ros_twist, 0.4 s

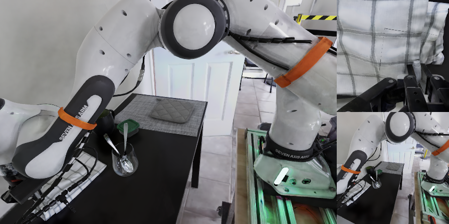R 707 305 36, 19 -6 -98, 16 99 -3, 9. Camera 190 518 552, 28 -80 -53, -95 -31 -3

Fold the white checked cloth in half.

twist: {linear: {x: -0.010, y: -0.037, z: 0.088}, angular: {x: -0.01, y: 0.00, z: 0.01}}
gripper: {position: 0.000}
